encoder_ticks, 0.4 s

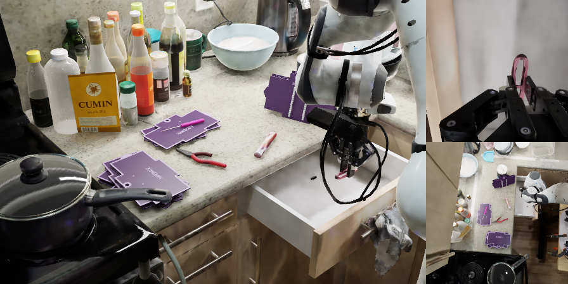R joints -13 36 -20 -120 26 152 36, 453 -330 -43, -3 0 -100, 100 4 -3, 18. Camera -243 638 764, 66 -52 -54, -62 -78 0
1896,2462,1818,678,2341,3776,2459,18

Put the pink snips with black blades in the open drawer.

1850,2536,1869,722,2382,3828,2439,0
